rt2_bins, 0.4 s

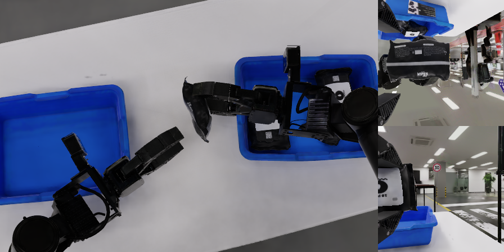R 524 -15 191, 36 93 -4, -2 -4 -100, 66. L 450 25 197, 40 -92 1, -4 -1 100, 91. Camera 219 66 1060, 27 -6 -96, -22 -98 0

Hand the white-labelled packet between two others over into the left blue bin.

0 127 133 129 133 126 129 111 128 128 128 128 128 128 30
